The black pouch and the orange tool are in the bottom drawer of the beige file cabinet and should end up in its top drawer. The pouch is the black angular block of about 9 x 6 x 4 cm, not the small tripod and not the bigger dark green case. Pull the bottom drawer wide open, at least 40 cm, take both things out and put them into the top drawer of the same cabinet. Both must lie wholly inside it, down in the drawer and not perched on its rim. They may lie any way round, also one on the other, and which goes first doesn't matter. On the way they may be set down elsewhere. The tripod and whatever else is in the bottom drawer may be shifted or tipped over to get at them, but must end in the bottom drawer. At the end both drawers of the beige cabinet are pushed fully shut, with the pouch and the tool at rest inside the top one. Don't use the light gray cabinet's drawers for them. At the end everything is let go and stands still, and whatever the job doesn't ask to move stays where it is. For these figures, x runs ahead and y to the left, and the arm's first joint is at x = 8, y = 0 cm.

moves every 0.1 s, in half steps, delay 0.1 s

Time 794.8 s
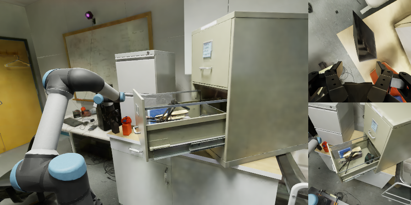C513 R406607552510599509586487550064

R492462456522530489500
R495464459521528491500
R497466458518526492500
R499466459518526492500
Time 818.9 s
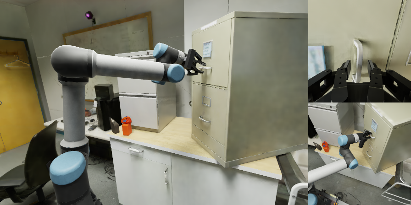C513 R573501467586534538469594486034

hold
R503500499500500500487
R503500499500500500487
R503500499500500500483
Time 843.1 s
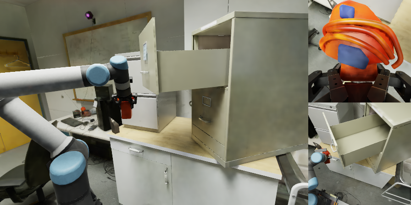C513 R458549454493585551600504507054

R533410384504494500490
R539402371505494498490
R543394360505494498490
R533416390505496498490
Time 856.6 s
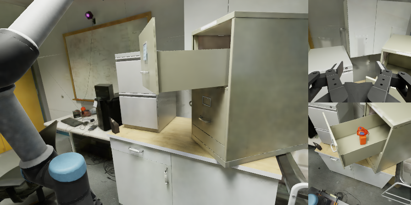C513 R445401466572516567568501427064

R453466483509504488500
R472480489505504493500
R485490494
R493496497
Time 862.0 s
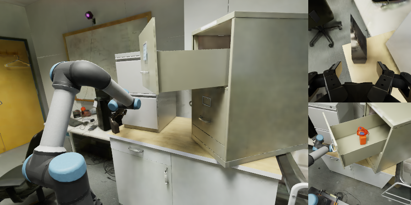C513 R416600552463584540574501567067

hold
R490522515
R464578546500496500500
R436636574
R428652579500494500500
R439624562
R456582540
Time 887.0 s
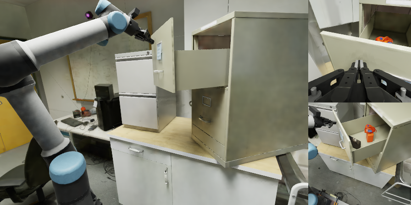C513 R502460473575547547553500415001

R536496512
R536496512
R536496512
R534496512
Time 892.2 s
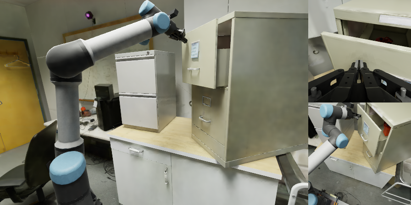C513 R551460485575547547553500415001

R534500512
R534500512
R534500512
R534500512
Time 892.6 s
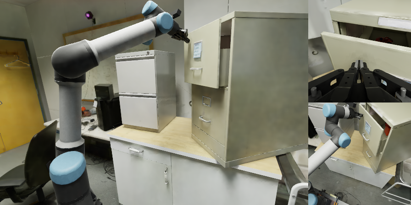C513 R555460486575547547553500415001

R534500512
R534500512
R534500512
R534500512
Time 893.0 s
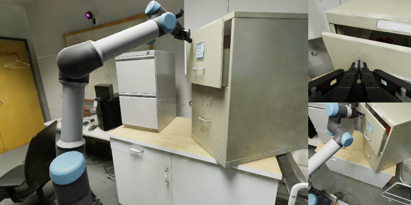C513 R559460487575547547553500415001

R534500512
R534500512
R532500511
R530500510
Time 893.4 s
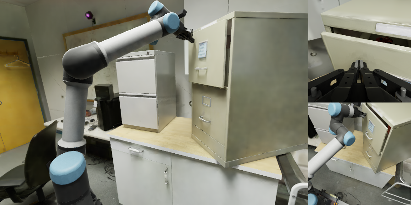C513 R563460488575547547553500415001

R529500509
R524500510
R520500508
R517500507
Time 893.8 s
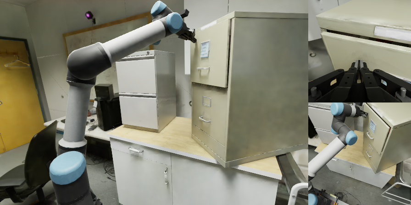C513 R566460489575547547553500415001

R515500506
R513500505
R511500504
R509500506
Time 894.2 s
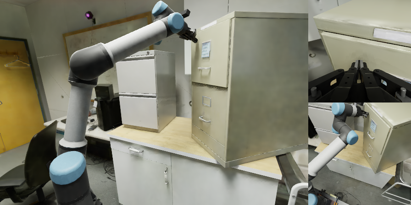C513 R568460489575547547553500415001

R509500506
R507500505
R507500505
R507500505
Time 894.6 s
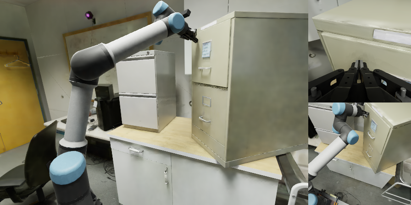C513 R568460490575547547553500415001

R507500505
R507500503
R507500503
R507500503
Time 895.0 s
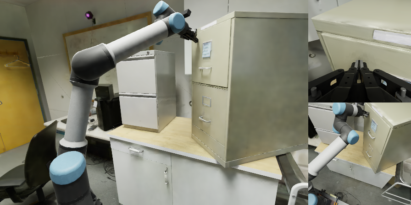C513 R569460490575547547553500415001

R507500503
R507500503
R507500503
R507500503
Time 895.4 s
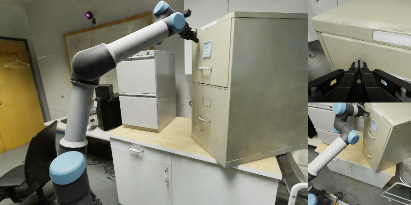C513 R569460490575547547553500415001

R507500503
R507500503
R507500503
R507500503
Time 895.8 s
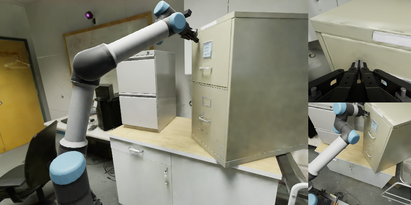C513 R570460490575547547553500415001

R500500500
hold
R498500499
hold
hold
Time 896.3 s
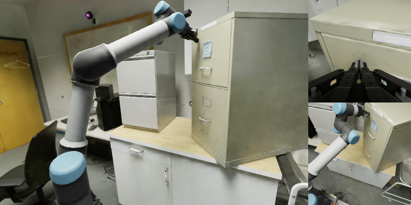C513 R570460490575547547553500415001

R484490496
R471480493
R455468488500500500519
R442460488500500500519
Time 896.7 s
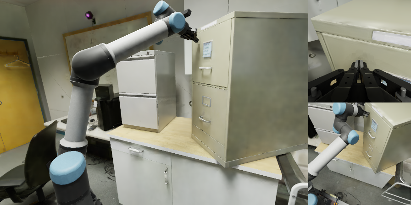C513 R568459489575547547553500415001

R434456487500500500540
R430454487500500500540
R430454487500500500540
R432456488500500500540
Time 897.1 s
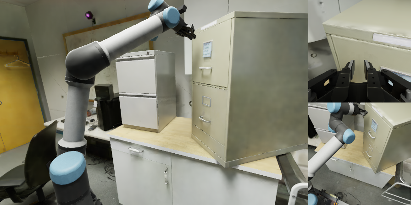C513 R562454487575547547553500415026

R442462490500498500540
R449468493500498500540
R463478496500498500536
R475486499499500502527
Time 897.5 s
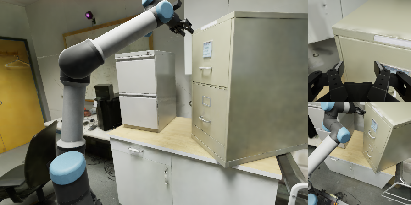C513 R555450485575547547553500415063

R484494502499500502517
R490496503500500500506
R492496503
R492496503
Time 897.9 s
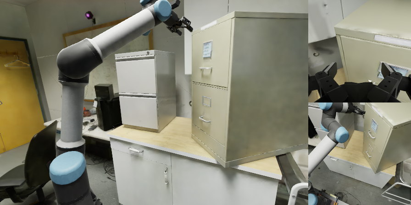C513 R553449485575548546553500415085

R494496504
R497498503
hold
hold
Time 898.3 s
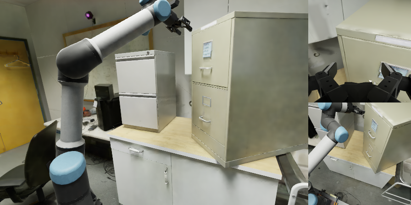C513 R552448485575547547553500415085

hold
hold
hold
hold
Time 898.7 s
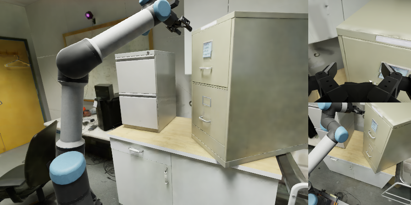C513 R552448485575547547553500415085

hold
hold
hold
hold
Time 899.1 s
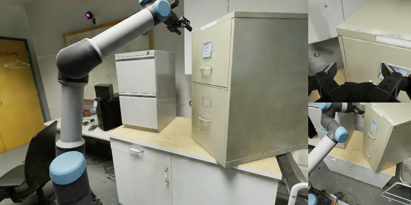C513 R552448485575547547553500415085

hold
hold
hold
hold
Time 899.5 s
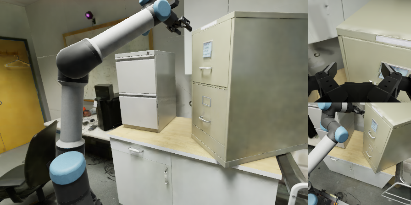C513 R552448485575547547553500415085

done
